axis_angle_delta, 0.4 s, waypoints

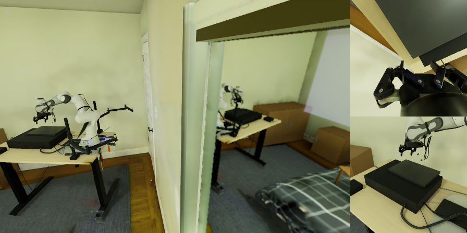R 782 -238 141, 28 -3 -96, 50 86 12, 84. Camera -1005 1660 999, 3 -93 -37, -100 -3 0

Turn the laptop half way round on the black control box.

position: 1.6 0.1 -2.7; rotation: 0.35 0.00 0.94 1.7; gripper: 8.4
